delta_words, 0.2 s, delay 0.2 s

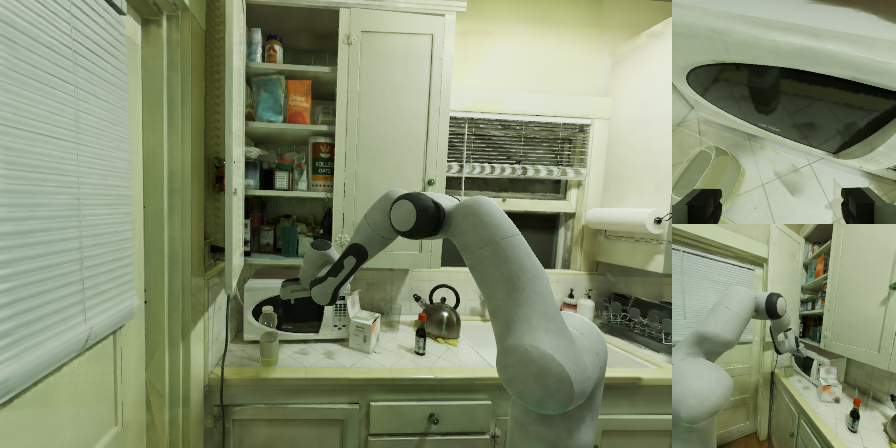R -110 357 1017, -23 83 51, 90 -2 44, 69. Camera 600, 0 6 100, 100 -4 0

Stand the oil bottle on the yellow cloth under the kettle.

R left 109 down 9 near 26 tipnear 5 ccw 8 tipright 2 close 1
